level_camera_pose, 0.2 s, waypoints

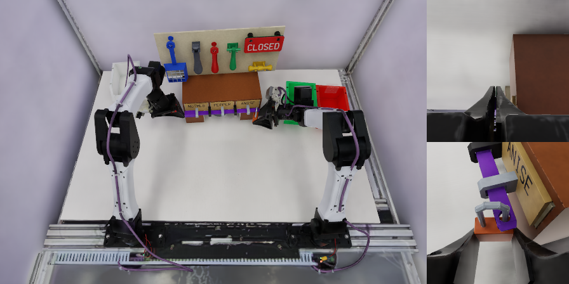R 144 891 605, -94 26 22, 22 0 97, 38. L -150 862 601, 26 97 1, -6 1 100, 0. Camera 957, -2 87 49, 100 3 0
R536723401406526522522500597038 L462716400526597501494501600000

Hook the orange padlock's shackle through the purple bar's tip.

R536724401406526521522500598023
